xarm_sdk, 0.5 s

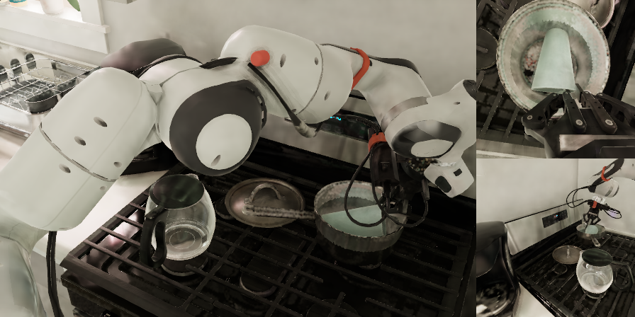R 641 -354 117, 13 35 -93, 89 37 26, 18. Camera -208 -478 778, 72 41 -55, 49 -87 0
arm.set_servo_cartesian([640.6, -353.8, 116.6, 164.2, -15.4, 116.7])
arm.set_gripper_position(177)

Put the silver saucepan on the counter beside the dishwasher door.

arm.set_servo_cartesian([635.3, -368.7, 150.0, 164.6, -15.5, 116.4])
arm.set_gripper_position(195)
